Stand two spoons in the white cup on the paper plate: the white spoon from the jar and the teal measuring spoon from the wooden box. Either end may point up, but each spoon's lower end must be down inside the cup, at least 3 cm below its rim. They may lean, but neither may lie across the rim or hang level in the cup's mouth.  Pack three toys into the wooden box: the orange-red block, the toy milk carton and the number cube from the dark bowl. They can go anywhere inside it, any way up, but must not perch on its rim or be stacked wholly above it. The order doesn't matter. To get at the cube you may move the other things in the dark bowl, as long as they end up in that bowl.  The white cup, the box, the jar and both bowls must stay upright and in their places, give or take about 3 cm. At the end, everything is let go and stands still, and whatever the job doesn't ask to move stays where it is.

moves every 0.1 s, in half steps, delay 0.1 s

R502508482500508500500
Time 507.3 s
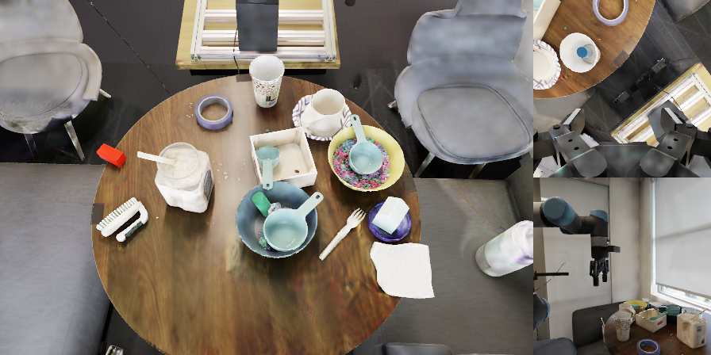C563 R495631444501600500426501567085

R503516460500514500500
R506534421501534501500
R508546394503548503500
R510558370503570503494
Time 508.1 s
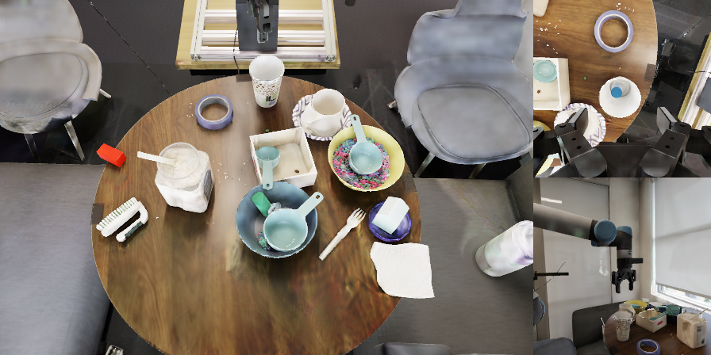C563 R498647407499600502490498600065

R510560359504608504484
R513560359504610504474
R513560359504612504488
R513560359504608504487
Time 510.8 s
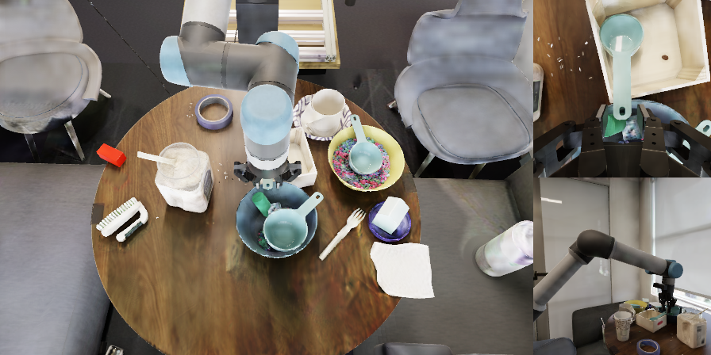C563 R503685340501600509600499500034

R500508500
hold
hold
R500502500499498499466
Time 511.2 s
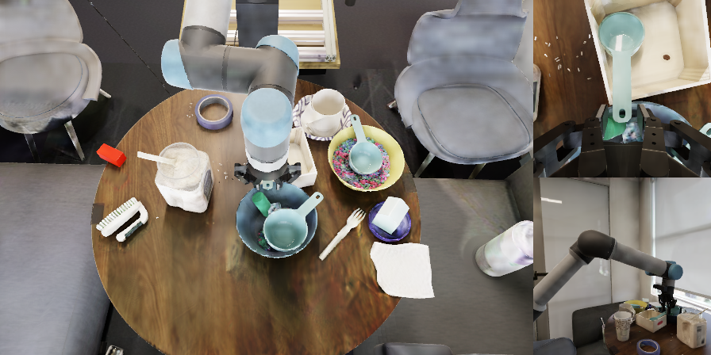C563 R503686340501600510600499500034

R500502500499498499466
R499500501500500500469
R499498501500502500479
R497498500500500500479
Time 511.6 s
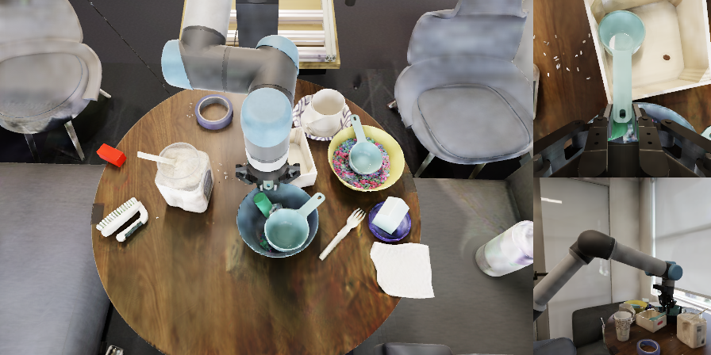C563 R503686340502600509600498501021

R500500500500500500479
hold
hold
hold
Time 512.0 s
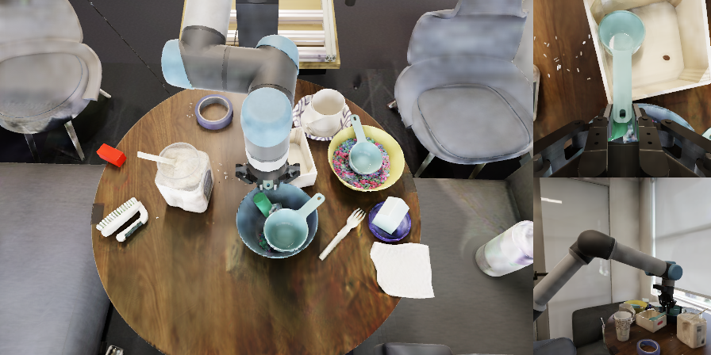C563 R503686340502600509600498501021

hold
R501480499
R506458497
R509430494
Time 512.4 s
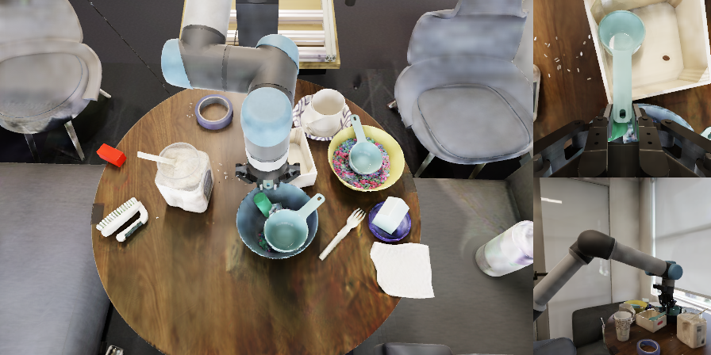C563 R503685340502600510600498501021

R513414493
R521398507491506503490
R529390522483512505490
R543388556467528512490
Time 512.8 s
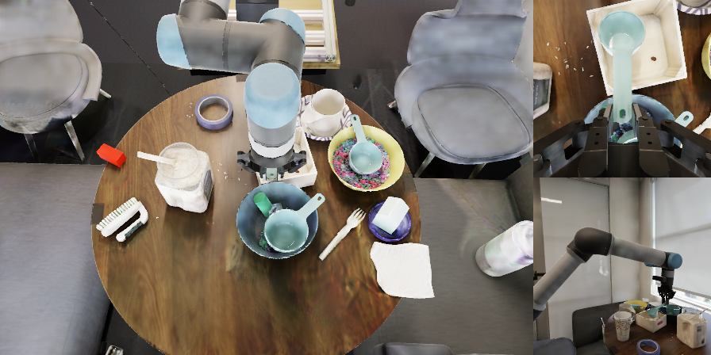C563 R505671340501600508600499499021

R553392577457540517490
R563404601447552521490
R564408602445554521490
R568422610442554521490
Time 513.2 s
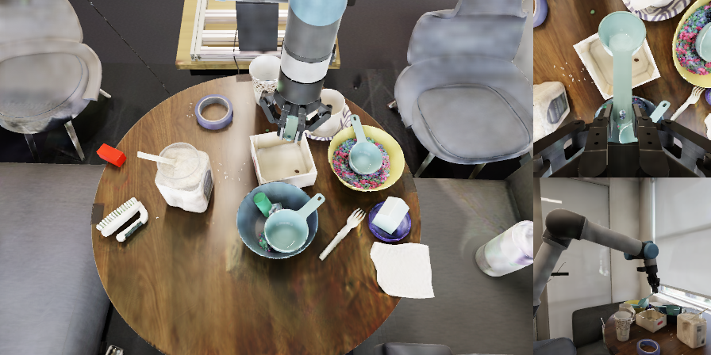C563 R516652356487597479595506468021

R568430612443554522490
R565452610452546519490
R561466602460538514490
R547490577474522508490
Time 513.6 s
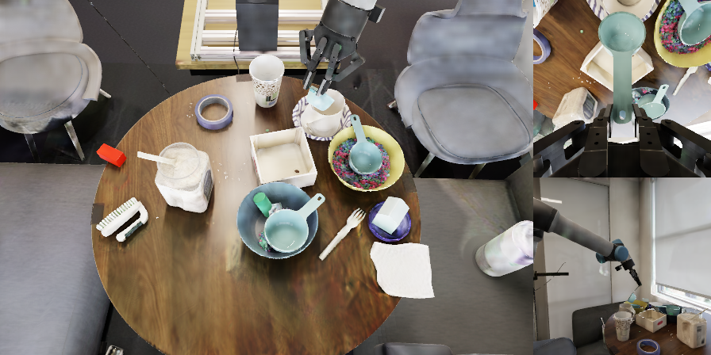C563 R527643376466584458580503441021

R538504558483516505490
R518508527491506503490
R510502513
R501496501
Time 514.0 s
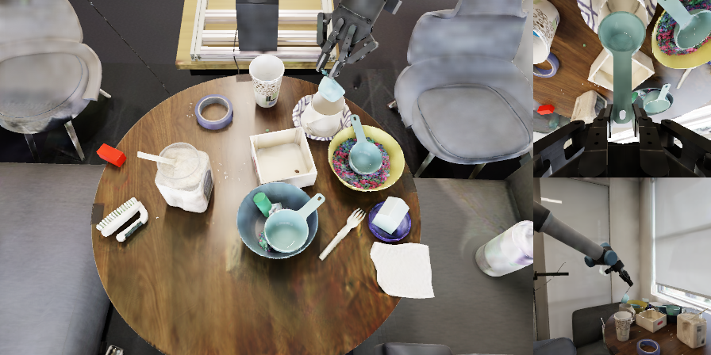C563 R532644383461580454576500435021

R501494501
R501494501
hold
hold
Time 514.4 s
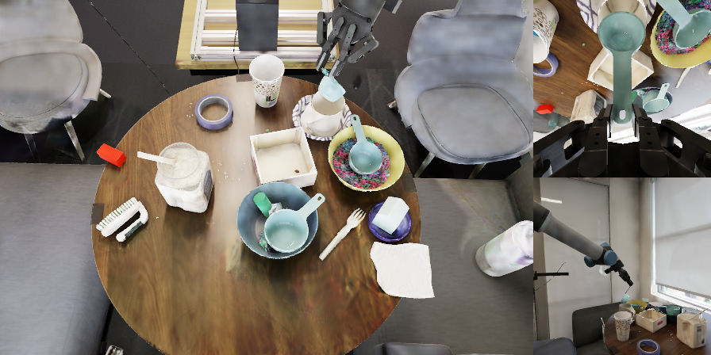C563 R532643383461580454576500435021

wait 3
R500518497
R500536497
R500556497
R499560499
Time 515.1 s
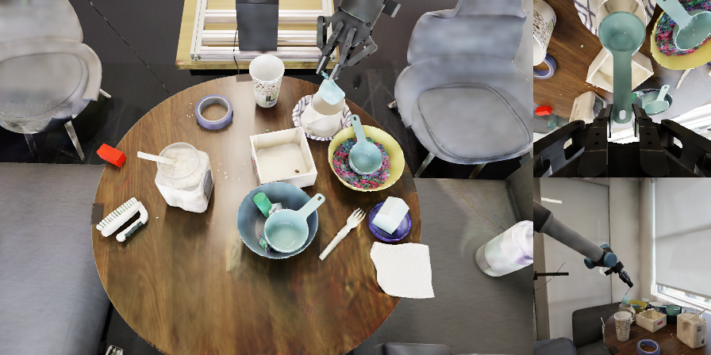C563 R532648383461580453576499435021

R499566499
R499566499
R499568501
R499566501
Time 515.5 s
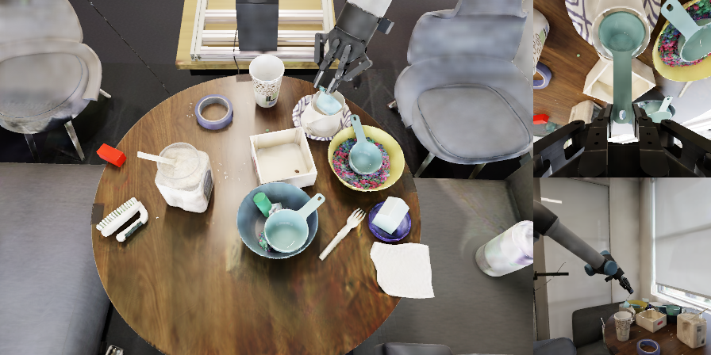C563 R532658382461579453576499435021

R499564501
R499560499
R499548499
R499540501
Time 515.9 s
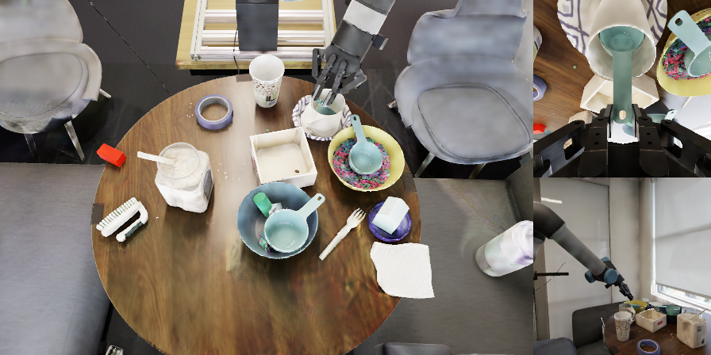C563 R532668382461579453576499435021

R499524501
R499514501
R499506499501500501514
R499506499501500501511
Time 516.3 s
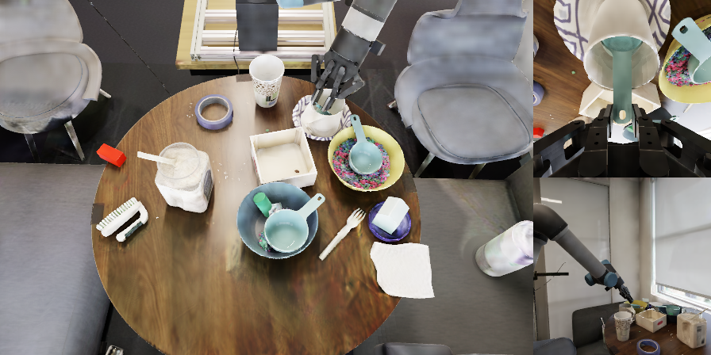C563 R532670383461580453576499435021

R499506499501500501511
hold
hold
hold
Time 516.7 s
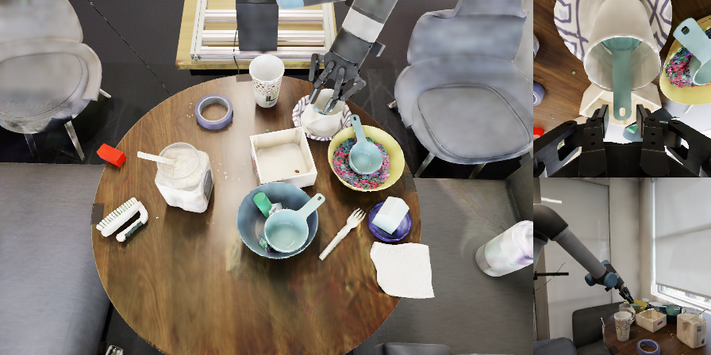C563 R532671382461580454576500435032

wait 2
R503482506
R507464510
R503436511501502499500
R496424507501504496500
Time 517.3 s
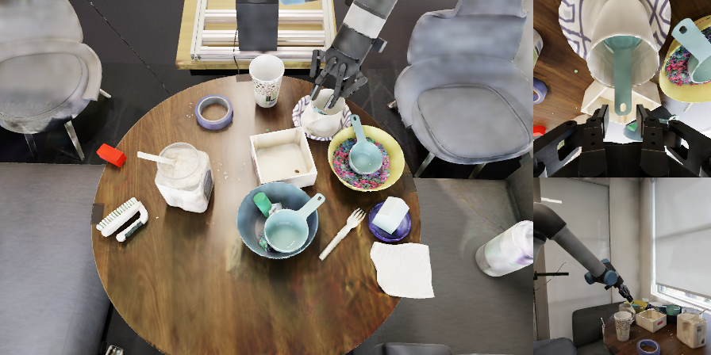C563 R533666384461580455576501435032

R453422484504512490500
R414430464507518487500
R379446445511524483500
R373456442514526480500
